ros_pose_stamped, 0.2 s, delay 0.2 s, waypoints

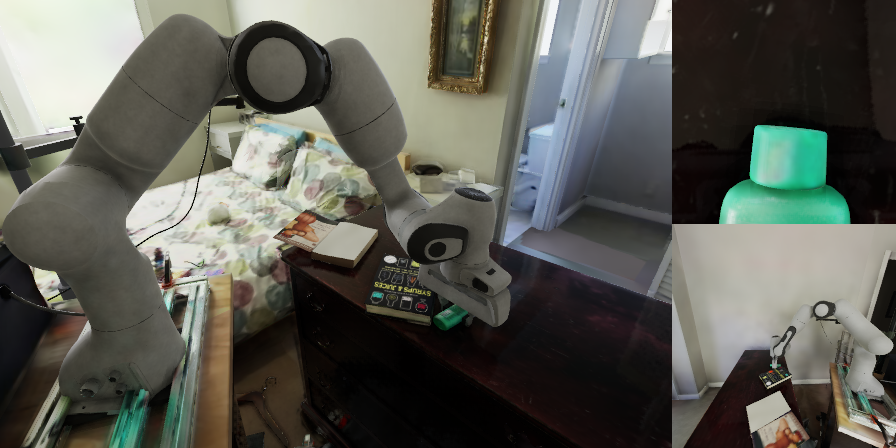R 620 -12 14, -1 0 -100, 40 -92 -1, 40. Camera 246 -538 557, 19 87 -46, 97 -24 -5
pose: {position: {x: 0.6203, y: -0.0115, z: 0.0141}, orientation: {x: -0.979, y: -0.203, z: 0.002, w: 0.003}}
gripper: {position: 0.0397}

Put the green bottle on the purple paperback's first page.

pose: {position: {x: 0.6204, y: -0.0108, z: 0.0604}, orientation: {x: -0.978, y: -0.207, z: 0.002, w: 0.003}}
gripper: {position: 0.0332}
